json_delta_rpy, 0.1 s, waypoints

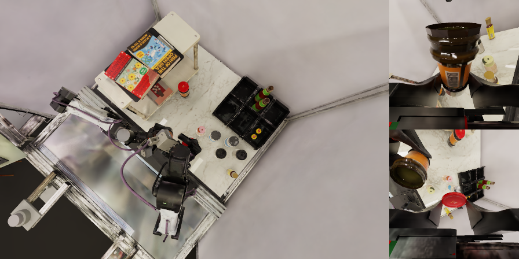R 194 -210 378, 51 40 -76, 86 -20 47, 66. L 166 -94 249, 59 -81 -3, -66 -46 -60, 64. Camera 200 -243 1024, 9 9 -99, 64 -77 -1

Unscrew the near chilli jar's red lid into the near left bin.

{"right": {"position": {"x": 64.3, "y": -8.5, "z": -18.7}, "rotation": {"roll": 4.8, "pitch": 2.2, "yaw": -2.3}, "grip": 0.58}, "left": {"position": {"x": -4.7, "y": -7.3, "z": -1.2}, "rotation": {"roll": -4.4, "pitch": 2.6, "yaw": -0.1}, "grip": 0.53}}
